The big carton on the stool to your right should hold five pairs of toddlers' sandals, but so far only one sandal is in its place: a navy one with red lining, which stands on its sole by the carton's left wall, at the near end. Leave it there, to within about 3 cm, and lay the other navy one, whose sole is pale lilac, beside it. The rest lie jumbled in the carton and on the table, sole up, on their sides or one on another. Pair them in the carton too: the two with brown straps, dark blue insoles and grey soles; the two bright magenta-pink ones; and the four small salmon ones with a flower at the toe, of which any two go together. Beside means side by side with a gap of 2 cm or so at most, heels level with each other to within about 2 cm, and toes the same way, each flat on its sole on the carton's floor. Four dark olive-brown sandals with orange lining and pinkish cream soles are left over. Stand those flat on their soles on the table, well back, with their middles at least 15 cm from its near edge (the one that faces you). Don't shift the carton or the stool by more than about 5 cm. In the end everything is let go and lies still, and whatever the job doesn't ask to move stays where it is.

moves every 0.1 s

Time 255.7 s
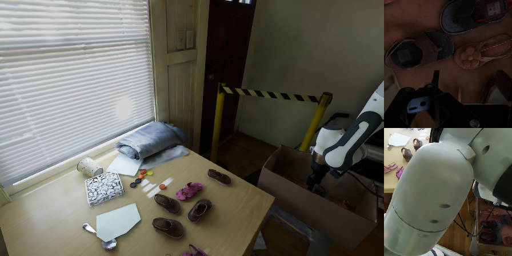C531 R665692420507599492416502446074e674528373

R487508535503503504500
R486513537503503504500
R488516531502502503500
R490519528502502503500
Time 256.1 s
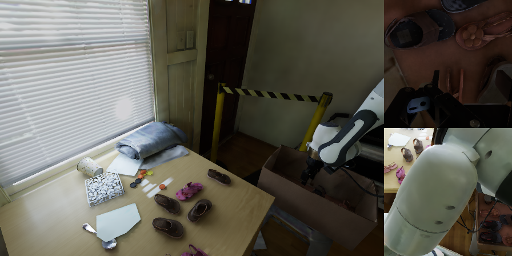C531 R661692428504600496415502447074e674530374

R492520524502502503500
R493519523502502503500
R493518522502502503500
R493517520502502503500
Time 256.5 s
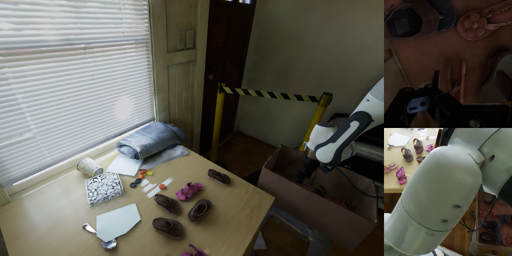C531 R659694433503600498415501448074e674533376

R494516518501502503500
R495515516501502503500
R495515516501502502500e502518508
R496515516501502502500e501518508
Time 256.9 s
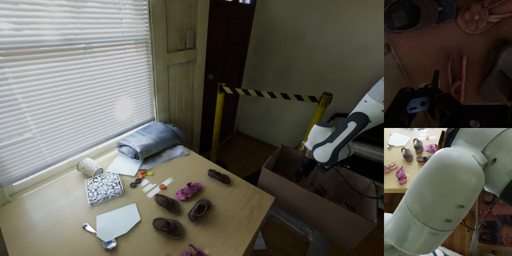C531 R657695435501600499414501449074e675535377

R496514515501502502500
R497513512
R497512510
R498512508
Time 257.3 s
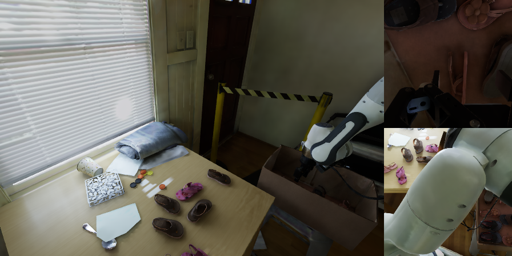C531 R657696437501600499413500450074e675536377

R498511508
R498511508
R498510507
R499508505
